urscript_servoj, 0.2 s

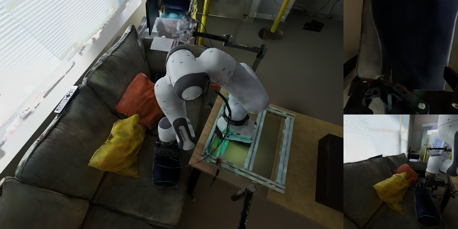R joints 39 48 0 -145 -2 194 110, 289 235 336, 0 0 -100, 93 36 0, 90. Camera 49 629 1448, 26 -49 -83, -89 -45 -1
servoj([0.6739, 0.8307, 0.0003, -2.5249, -0.0355, 3.3825, 1.9210])
rq_move(0)

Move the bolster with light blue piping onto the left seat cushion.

servoj([0.6700, 0.9156, -0.0009, -2.4585, -0.0428, 3.4034, 1.9098])
